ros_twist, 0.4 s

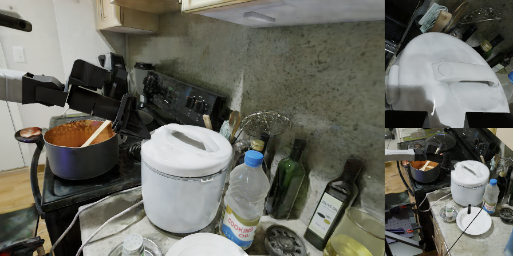R 546 -92 203, 90 -27 -35, -1 -82 58, 7. Camera 371 -536 433, 55 74 -38, 82 -56 10

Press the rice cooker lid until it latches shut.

twist: {linear: {x: -0.006, y: -0.019, z: 0.021}, angular: {x: -0.01, y: -0.05, z: -0.06}}
gripper: {position: 0.050}
